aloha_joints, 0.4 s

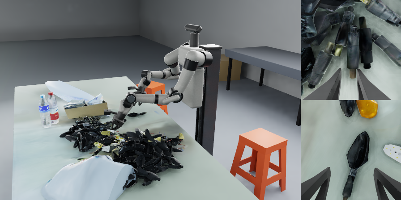R joints 33 51 20 -149 56 63 -9, 341 -166 84, 45 51 -74, 45 -84 -31, 61. L joints -8 -12 -12 -83 -8 66 -2, 567 47 16, 48 -11 -87, -24 -97 -2, 22. Camera 903 1706 830, -32 -88 -34, -94 34 0
[-0.143, -0.201, -0.206, -1.445, -0.146, 1.149, -0.028, 0.24, 0.577, 0.885, 0.356, -2.595, 0.985, 1.096, -0.156, 0.67]

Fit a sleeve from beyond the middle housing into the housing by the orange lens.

[-0.139, -0.207, -0.205, -1.445, -0.146, 1.148, -0.029, 0.00, 0.436, 0.903, 0.194, -2.600, 0.965, 1.129, 0.035, 0.68]
